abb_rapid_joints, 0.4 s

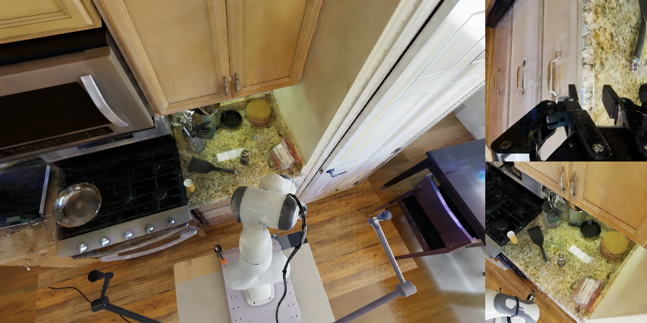R joints -4 21 -32 -152 96 126 -45, 374 -137 62, 55 44 -71, 78 2 62, 35. Camera 4 59 1400, 42 -11 -90, -25 -97 0
MoveAbsJ [-4.3,20.5,-32.0,-152.0,96.5,126.5,-44.9], vmax, fine, tool0;
g_MoveTo 35.2;

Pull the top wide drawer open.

MoveAbsJ [-8.0,31.3,-28.3,-148.1,102.9,118.0,-54.3], vmax, fine, tool0;
g_MoveTo 35.9;
